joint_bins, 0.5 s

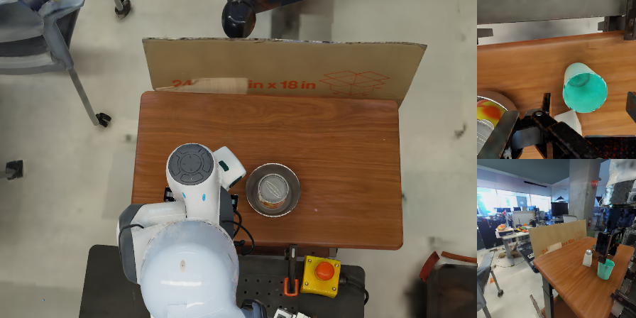R joints 5 11 5 -152 -2 161 13, 417 82 87, 0 0 -100, 0 100 0, 77. Camera 185 -20 1291, 28 3 -96, 12 -99 0

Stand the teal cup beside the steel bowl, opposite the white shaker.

132 151 123 133 123 146 132 224
